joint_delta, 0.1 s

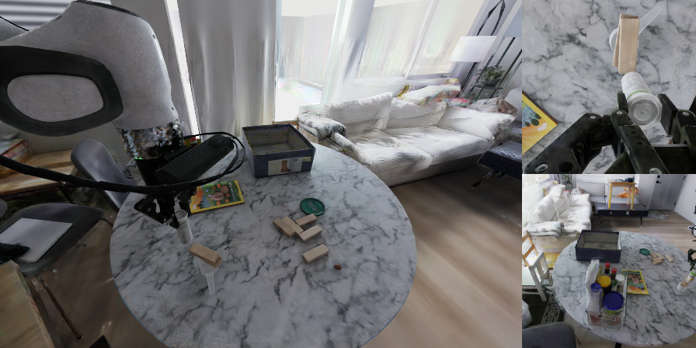R joints -4 -7 -16 -142 -2 136 -120, 436 -159 185, 0 0 -100, -98 -19 0, 34. Camera 300 -466 505, 67 47 -58, 58 -82 1

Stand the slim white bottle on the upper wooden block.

R499509498510503497495466
